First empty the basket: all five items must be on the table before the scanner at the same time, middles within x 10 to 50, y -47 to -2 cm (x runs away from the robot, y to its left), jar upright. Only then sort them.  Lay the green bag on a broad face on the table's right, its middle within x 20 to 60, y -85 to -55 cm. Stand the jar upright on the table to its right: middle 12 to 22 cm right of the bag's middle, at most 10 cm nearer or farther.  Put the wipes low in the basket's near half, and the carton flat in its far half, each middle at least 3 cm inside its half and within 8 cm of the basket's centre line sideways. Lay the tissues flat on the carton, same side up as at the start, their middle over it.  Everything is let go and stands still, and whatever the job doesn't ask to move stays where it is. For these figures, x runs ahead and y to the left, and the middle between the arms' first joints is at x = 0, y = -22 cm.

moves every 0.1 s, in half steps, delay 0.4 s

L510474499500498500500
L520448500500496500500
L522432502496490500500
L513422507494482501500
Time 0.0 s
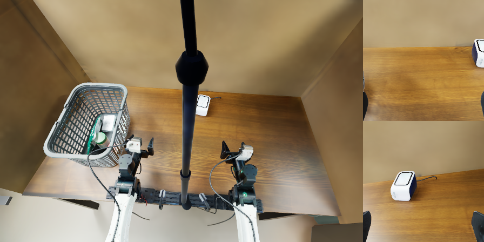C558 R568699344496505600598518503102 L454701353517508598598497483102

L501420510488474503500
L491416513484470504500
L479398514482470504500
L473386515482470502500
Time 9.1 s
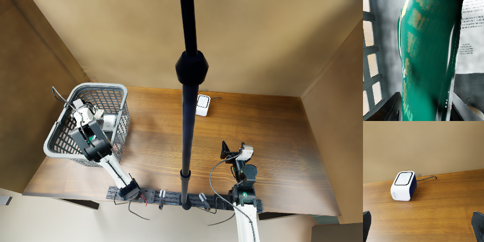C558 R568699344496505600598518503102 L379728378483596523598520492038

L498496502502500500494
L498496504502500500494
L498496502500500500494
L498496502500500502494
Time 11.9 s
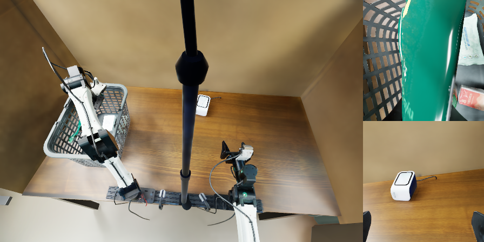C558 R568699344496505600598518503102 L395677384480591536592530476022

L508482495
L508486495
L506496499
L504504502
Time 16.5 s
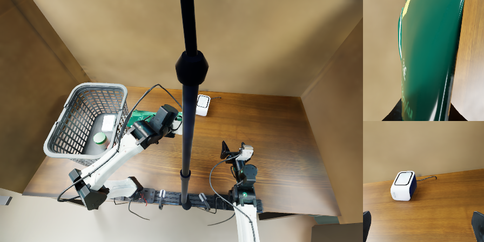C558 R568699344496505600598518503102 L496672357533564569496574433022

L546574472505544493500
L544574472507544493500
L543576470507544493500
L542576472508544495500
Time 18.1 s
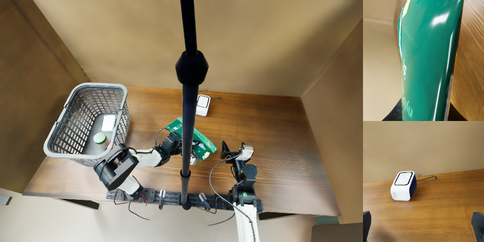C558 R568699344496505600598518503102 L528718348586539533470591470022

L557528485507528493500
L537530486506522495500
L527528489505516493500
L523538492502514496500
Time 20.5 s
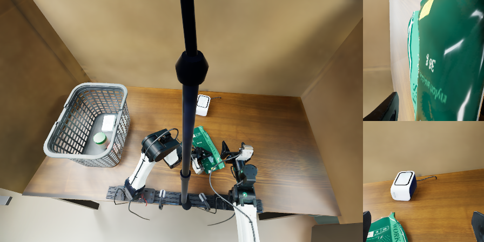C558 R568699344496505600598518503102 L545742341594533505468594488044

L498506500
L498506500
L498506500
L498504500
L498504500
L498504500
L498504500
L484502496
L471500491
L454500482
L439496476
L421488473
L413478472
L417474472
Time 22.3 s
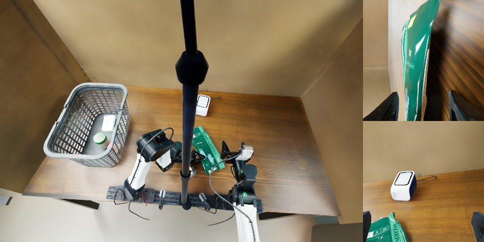C558 R568699344496505600598518503102 L533742336594534505467593485044

L432424504495480488500
L433412514491472487500
L429408519487468485500
L428398523486464483508
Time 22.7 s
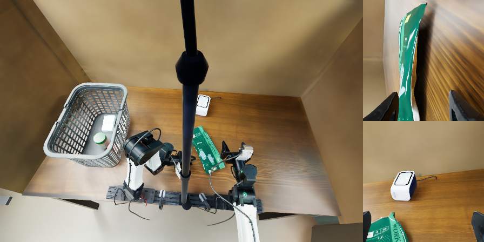C558 R568699344496505600598518503102 L519739333592537509465591478044

L428396525486462483508
L428396523486460483508
L430392527488460483505
L433384535492458483507
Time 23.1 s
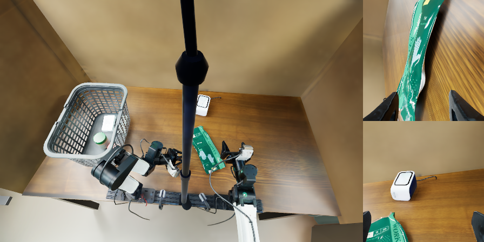C558 R568699344496505600598518503102 L506728335590538521471588462046

L433384535494460482505
L432392529493460485507
L432396525491460487505
L432398523491462487507
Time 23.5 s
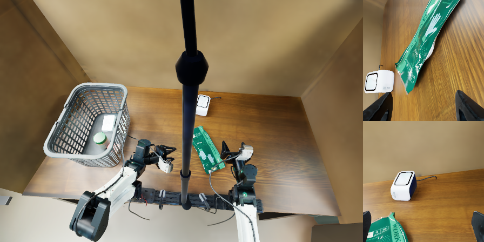C558 R568699344496505600598518503102 L493718337584541536485581443057

L430398523491462489505
L430402521491462489507
L432404521491462491505
L432410521489462493507
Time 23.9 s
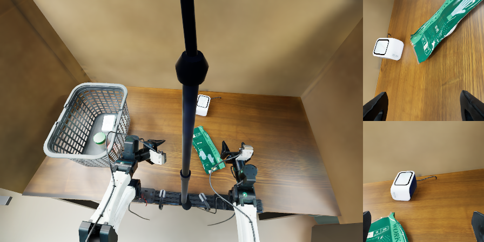C558 R568699344496505600598518503102 L480706341574544551505572430065

L430414521489462493505
L430418521491462495507
L429424519489462495505
L427426519490462497507
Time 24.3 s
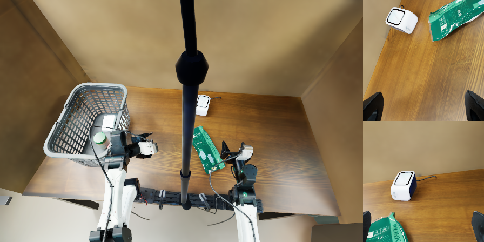C558 R568699344496505600598518503102 L468694344562550561526560424074

L425430519490462497505
L421436518488462499506
L421440516488460499500
L419444516488460499507
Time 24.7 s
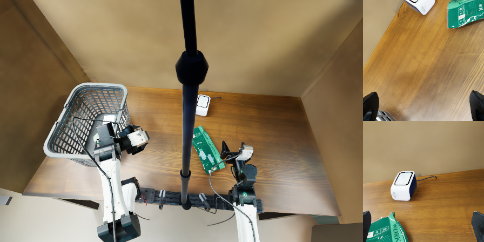C558 R568699344496505600598518503102 L456684346551556565545547424083

L417448514486460499505
L415450512486458499506
L415452512486458499500
L413456510484456500500
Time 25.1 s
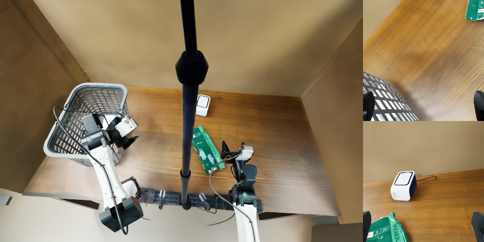C558 R568699344496505600598518503102 L444676350539564566563534430091

L413458510484456500500
L410468509482454498500
L410476509480454498500
L410490507480454500500
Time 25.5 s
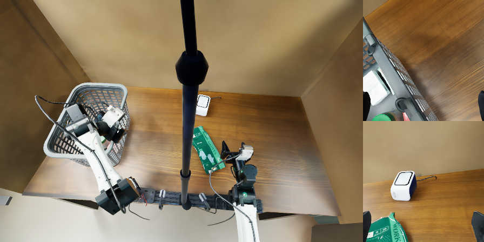C558 R568699344496505600598518503102 L430672353528572563578521442097

L412502506480452500500
L422520501480452500500
L428532501480454500500
L434540500482456502500
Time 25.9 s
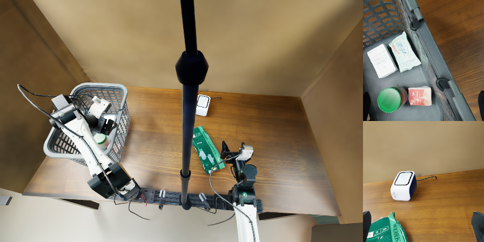C558 R568699344496505600598518503102 L416670357518580557590509458097

L436548502482456504500
L442558500482458504500
L447570497480460502500
L453574496482464500500
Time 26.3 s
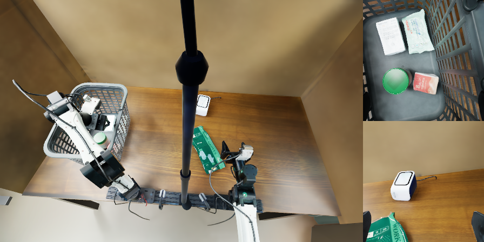C558 R568699344496505600598518503102 L405676359510587548598501479097

L457574496482466502500
L463570495486468501500
L473546495490478503500
L483538494494486505500
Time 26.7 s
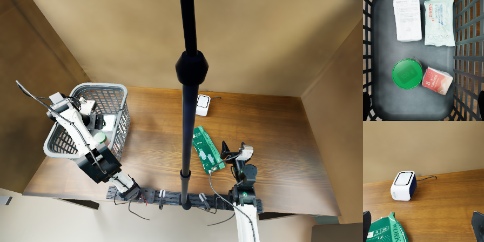C558 R568699344496505600598518503102 L396687362502592540600499498097

L487534495499490506500
L491536493498492504500
L493530493498494504500
L494524497
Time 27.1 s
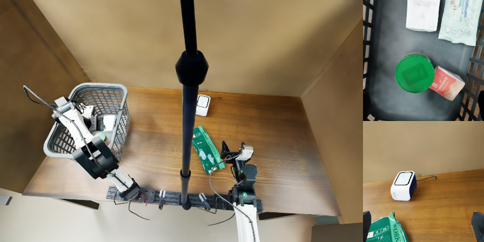C558 R568699344496505600598518503102 L391699362498595531599498512097

L494520497
L494516497
L494514497
L494512497500498504500
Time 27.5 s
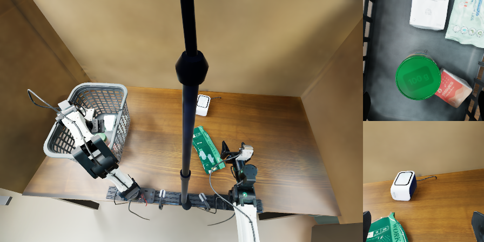C558 R568699344496505600598518503102 L390705362497595530599499516097

L495510494
L496510496
L496506496
L496500496
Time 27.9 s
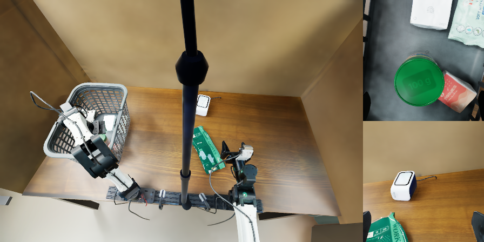C558 R568699344496505600598518503102 L390709362496596529599499517097

L496498496
L496496496503500506500
L496496496
L496496496
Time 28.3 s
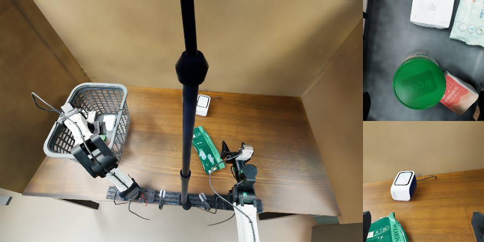C558 R568699344496505600598518503102 L390711362496596529598498518097

L498492496
L498490498
L498488498
L498486500
L498488500
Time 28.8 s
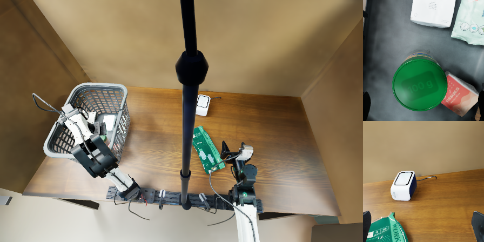C558 R568699344496505600598518503102 L389712362496596528598499518097

L498492500
hold
hold
hold
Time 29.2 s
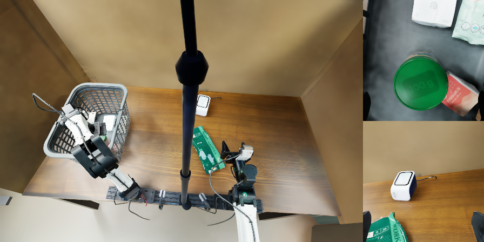C558 R568699344496505600598518503102 L389711362495596529598500518097

L498520498
L498542496
L501564492
L503568490
L503560492
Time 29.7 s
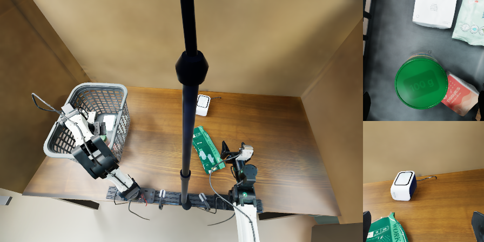C558 R568699344496505600598518503102 L389711362494595530598501518097

L501554494
L502550496496500496500
L504548496495500494500
L505548493493500493500
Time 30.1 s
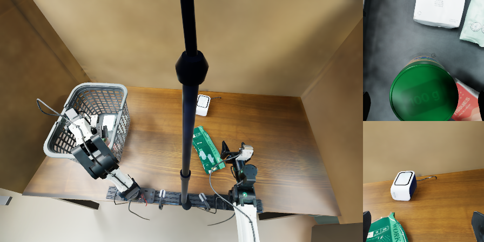C558 R568699344496505600598518503102 L389719362492595531598502518097

L503546494493500493500
L503544494493500493500
L503544494493500493500
L504544496493500493500
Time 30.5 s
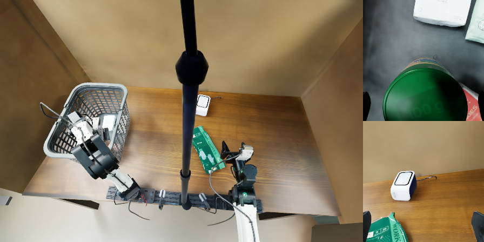C558 R568699344496505600598518503102 L388723362491594533598503518097

L506538495493500493500
L506534495493500493495
L506530495493500495495
L504530496495500494492
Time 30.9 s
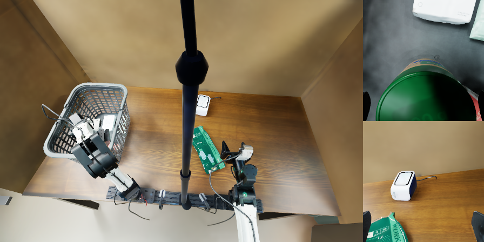C558 R568699344496505600598518503102 L388727362491594532598503519097

L505528493493500495492
L506526495493500493492
L506524495493500493492
L504524496493500495492
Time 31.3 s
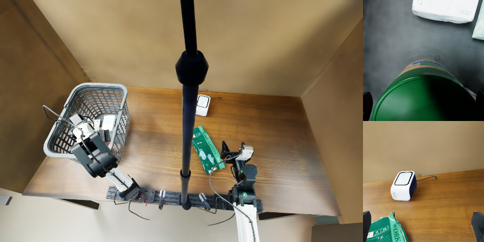C558 R568699344496505600598518503102 L388728362491594532598503519092

L504518496495500494492
L502510498498500496492
L502504498500500498492
L502502500500500498492
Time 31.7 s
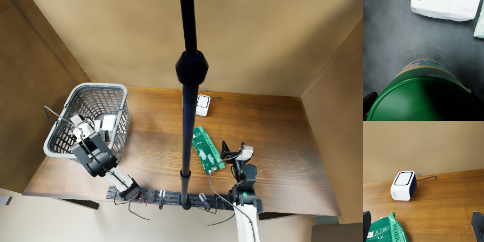C558 R568699344496505600598518503102 L388730361492595531598502519080

L502500500500500500492
L500500500500500500492
L500500500500500500495
L493476507502500502495
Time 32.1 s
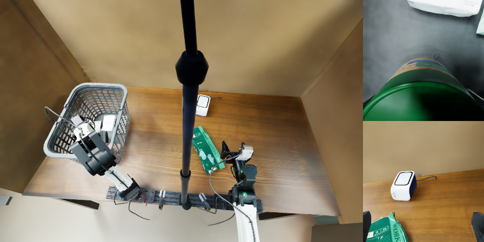C558 R568699344496505600598518503102 L389731361494595530598501519069

L485450515507500505506
L484430518507500505500
L478414524511500509500
L480398524513500511500
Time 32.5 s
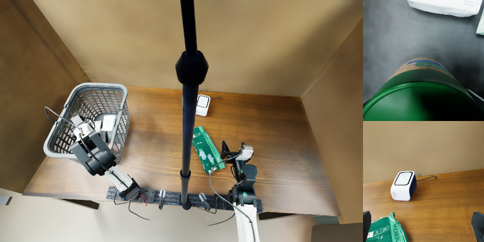C558 R568699344496505600598518503102 L389731361494595530598501519068

L482388522513500511500
L486372519515502513500
L488358521518502516500
L500350518520506518500
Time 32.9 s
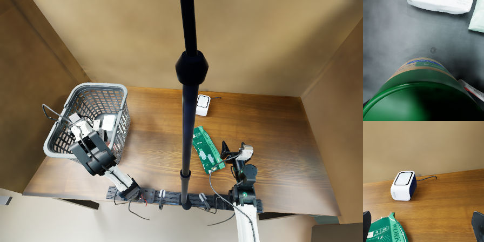C558 R568699344496505600598518503102 L389727360497596526598498519068

L509346515522510518500
L525340512524514520500
L537336513526518520500
L555330511528524521500
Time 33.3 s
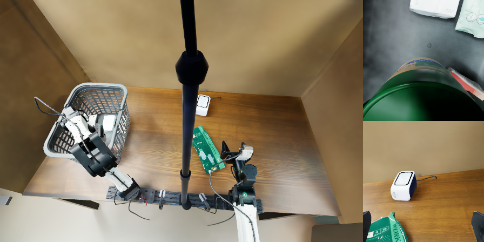C558 R568699344496505600598518503102 L390714360498597525598497519068

L565328510532528521500
L577332505532532521500
L584338500532534521500
L596356495530534517500
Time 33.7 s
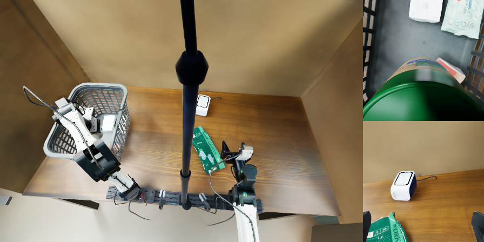C558 R568699344496505600598518503102 L393695358495595529599501514068

L600372493530534515500
L601406488525532514500
L599434487521528510500
L597452483517526508500
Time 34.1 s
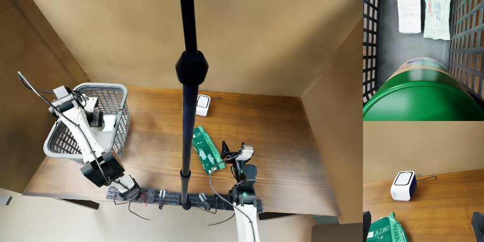C558 R568699344496505600598518503102 L405673357494592539600507500068

L592472477511522505500
L590492471506518503500
L586504470502516504500
L579512468502516504500
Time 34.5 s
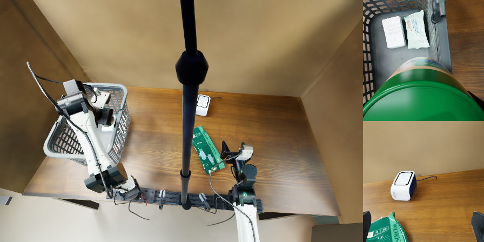C558 R568699344496505600598518503102 L420662356497588547598512483068

L574518471502514504500
L570524473504512502500
L566528476504512502500
L564534474502512502500
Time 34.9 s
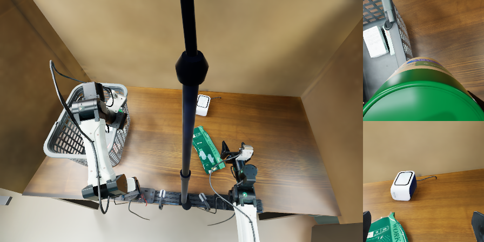C558 R568699344496505600598518503102 L436663352503588547594513469068

L562534476502512502500
L560536476502512500500
L558538476504510500500
L558540476504510500500
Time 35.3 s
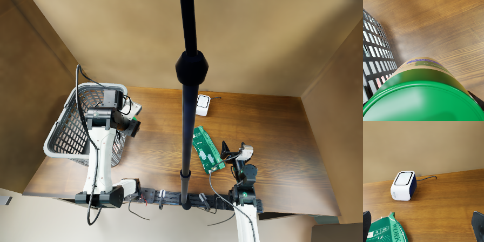C558 R568699344496505600598518503102 L449670348508590543589512457068

L558540476502510500500
L556540479502510498500
L556540479502512498500
L558540478502512498500
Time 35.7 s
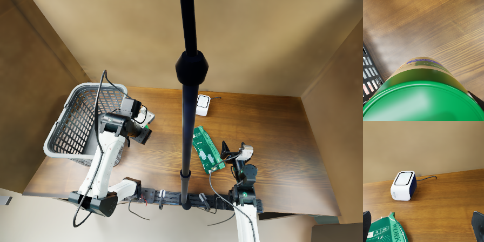C558 R568699344496505600598518503102 L460679343513592538584511446068

L558540478502512498500
L558542478502512496500
L558544478500512496500
L558548478500512498500
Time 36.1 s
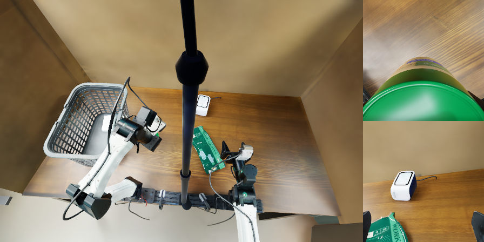C558 R568699344496505600598518503102 L471689339516593533577509437068

L560550480498512498500
L558552480498512498500
L558552480498512498500
L560552478498512498500
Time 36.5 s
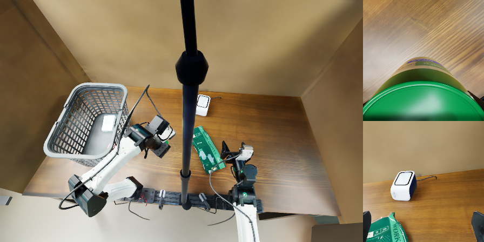C558 R568699344496505600598518503102 L481697335520594529571507430068

L558556476496512498500
L556558477496512498500
L554558477496512498500
L548564479498512496500
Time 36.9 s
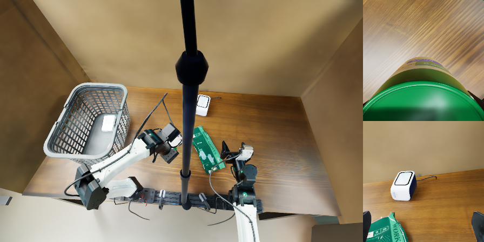C558 R568699344496505600598518503102 L490708332522595524564505423068

L540564482498510496500
L530558481496506498500
L525546484498506498500
L519536488
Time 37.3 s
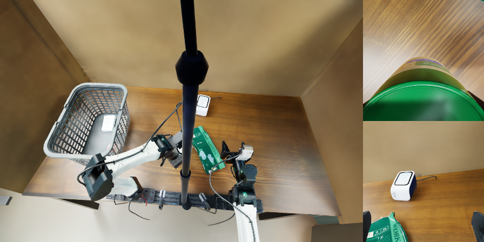C558 R568699344496505600598518503102 L499719330523595520558503418068

L513528491
L511524493
L511518493
L511514493
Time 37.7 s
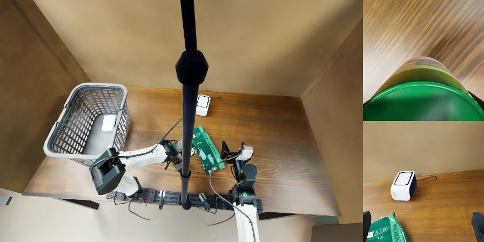C558 R568699344496505600598518503102 L503730328523596517555502416068

L511512493
L511512493
L511512493
L511510493
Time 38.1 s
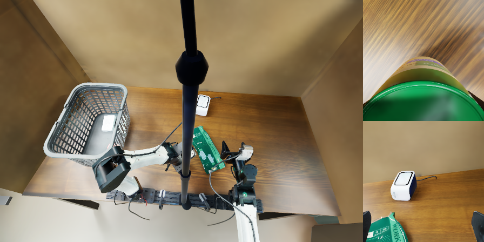C558 R568699344496505600598518503102 L503734328523596517554502416068

L512504495500500496528
L512498495502500496528
L511498493500502496515
L510498495
